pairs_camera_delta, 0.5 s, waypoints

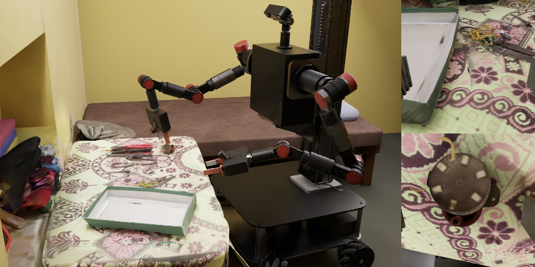R -179 27 2194, 21 87 45, -54 -28 79, 69. L 29 133 1736, -95 23 22, 12 -36 92, 70. Camera 855, 0 -94 -34

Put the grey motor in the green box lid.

R: position x=+10 y=+37 z=+11 rotation rx=+0.8 ry=+1.7 rz=+0.5 grip=+1 | L: position x=+1 y=-1 z=-2 rotation rx=-0.5 ry=+0.2 rz=+0.4
